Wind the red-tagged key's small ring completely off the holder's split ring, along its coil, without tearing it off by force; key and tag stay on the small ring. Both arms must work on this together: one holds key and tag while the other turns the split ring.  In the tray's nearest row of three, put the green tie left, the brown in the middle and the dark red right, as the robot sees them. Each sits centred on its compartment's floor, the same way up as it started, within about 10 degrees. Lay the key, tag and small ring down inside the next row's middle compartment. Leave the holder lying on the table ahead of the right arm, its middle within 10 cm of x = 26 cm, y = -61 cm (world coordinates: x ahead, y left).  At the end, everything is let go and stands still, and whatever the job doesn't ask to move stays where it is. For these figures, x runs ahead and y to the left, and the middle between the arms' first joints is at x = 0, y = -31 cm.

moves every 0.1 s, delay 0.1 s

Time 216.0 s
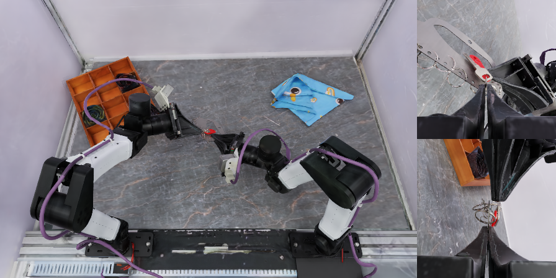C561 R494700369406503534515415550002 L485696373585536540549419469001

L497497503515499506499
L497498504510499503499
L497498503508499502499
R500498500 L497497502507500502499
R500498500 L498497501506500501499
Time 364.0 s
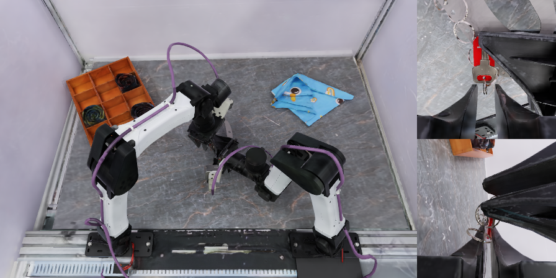C561 R493709374416504554511404525007 L486707364510598517584501446019

R500505500 L513475512533500479500
R500508500497500497494 L515473512534501478500
R500510500497500497494 L516473512534500478500
R500511500497500497494 L516472514535500478500
R500512500496500496494 L516471514535500478500
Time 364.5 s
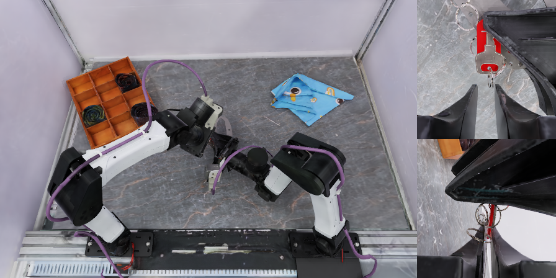C561 R493706374416500554514404523007 L483708362525587542584501446019

R500512500496500496494 L515470514535500478500
R500512500496500496494 L514468514535500477500
R500512500496500496494 L514466514535500477500
R500512500496500496494 L514465513536500477500
R500511500497500497494 L514463512536500477500
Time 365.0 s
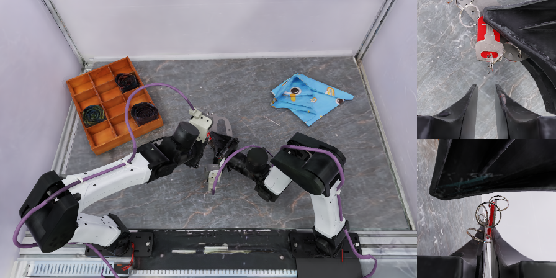C561 R493707374416501554513404523007 L483710361539567564585501447019

R500508500498500498494 L513461512537500477500
R500504500 L512458512537500476500
R500503500 L512456511537500475500
R500502500 L511453510537500475500
L511453508537499474500
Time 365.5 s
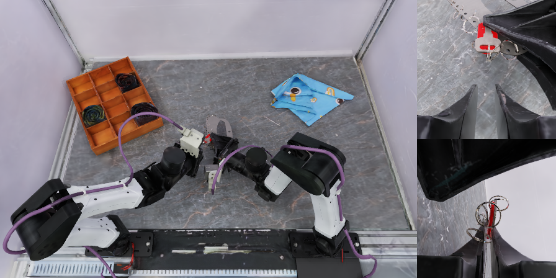C561 R493709374416504554511404526007 L484713362549539578584502446019

L510454508530499479500
L508451507524499482500
L508447507520499484500
L506454504516499487500
L503466501511499491500
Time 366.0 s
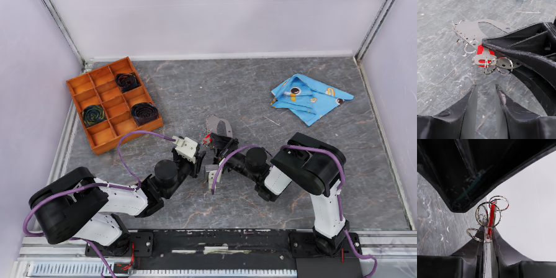C561 R493709374416504554511404526007 L486708364552514584585502447019

L502474499509500494500
L501480499507500495500
L500483499505500496500
L500488500503500497500
L500493499
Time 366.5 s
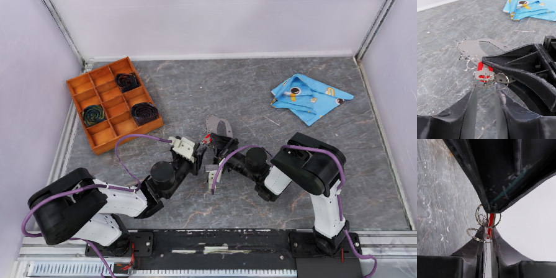C561 R493709374416504554511404526007 L486702364552505585585501447019

hold
L501504500
L501504500
L501504500
L500504500
L501504500
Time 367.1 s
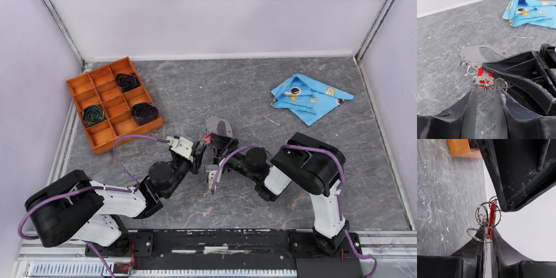C561 R493709374416504554511404525007 L486700364552502585585501448019

L501504500
L501504500
L501504500
L500504500
L500503500
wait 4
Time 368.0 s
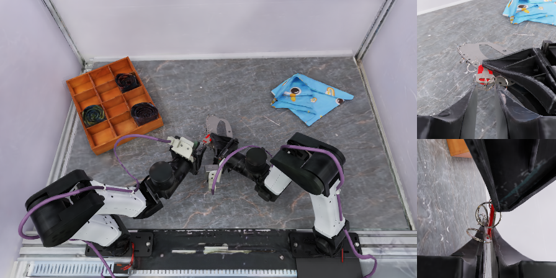C561 R493709374416504554511404525007 L486701364552504585585501448019

hold
L501499502
L502499503
L502499504500500500495
L502497504501500499495
L503495504501500499491
L503494503502500498494
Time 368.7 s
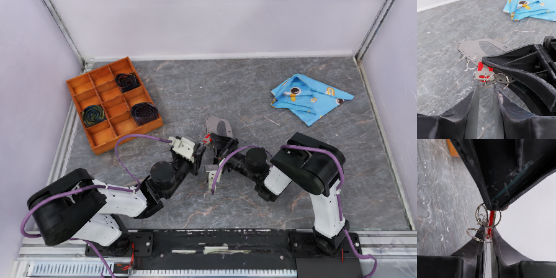C561 R493709374416504554511404525007 L486703364552506585585502447014

L503492503
L503491503502500498500
L503489503502500497500
L503488503503500497500
L502490502502500497500
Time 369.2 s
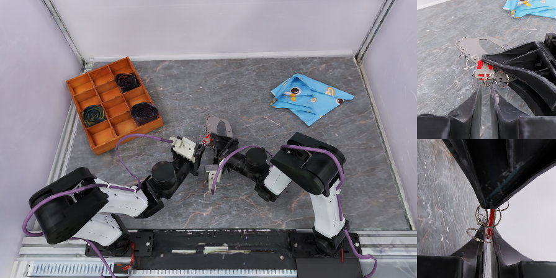C561 R493709374416504554511404525007 L487703364552506585585502447008

L501492501
L501494501
L501495501
L501495501
L500496500
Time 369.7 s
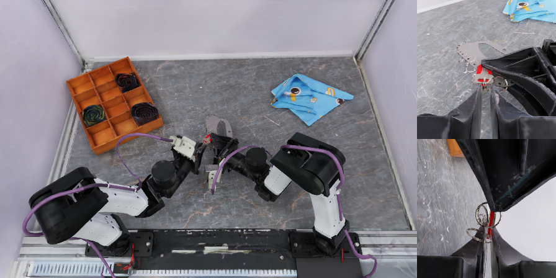C561 R493709374416504554511404525007 L487702365552505585585502448008

L500497500
L500498500
hold
L500502500
L500502500500500501495
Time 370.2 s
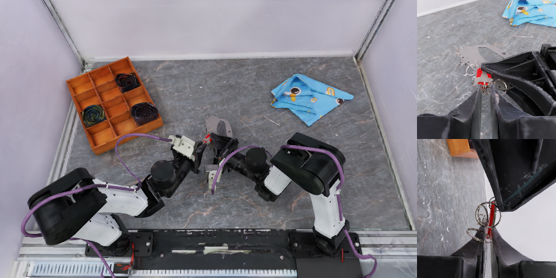C561 R493709374416504554511404525007 L487701365552503585585501448008

L500502500500500501495
L500502500500500501495
L500502499
L500502499
L500502500
L500502500500500500505
L500502500
L500502500
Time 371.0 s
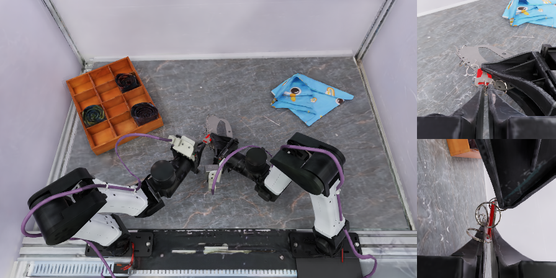C561 R493709374416504554512404525007 L487700365552503585585501448003

L500502499
L500502499
L499502499
L499502500
L499502500
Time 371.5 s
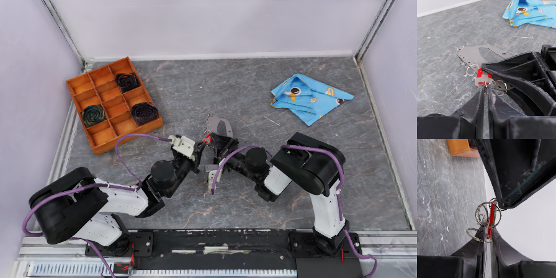C561 R493709374416504554512404525007 L487700365552503585585501448003

L499502499
L499502499
L499502499
L499502499
L499502499
L499502499
L499502499
L499502500
L499502500
L499502500
L499502499
L500502499
hold
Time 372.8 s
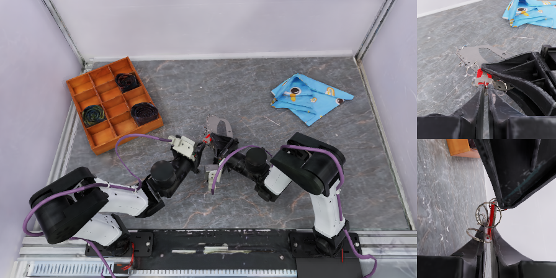C561 R493709374416504554512404525007 L487700365552502585585501448003

hold
L499502501
L499502501
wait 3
L500502500493500505500
L500502500488500508500
L501502501483500511500
L500503501480500512500
L500506501478500513500
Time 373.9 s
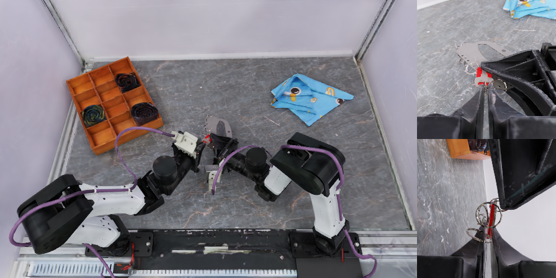C561 R492709374416504553512404526007 L487700365552512585585502448003

L500508500476500514500
L499509498476500514500
L497509496475500514500
R499501499 L496510495475500513500
L497510496475500513500
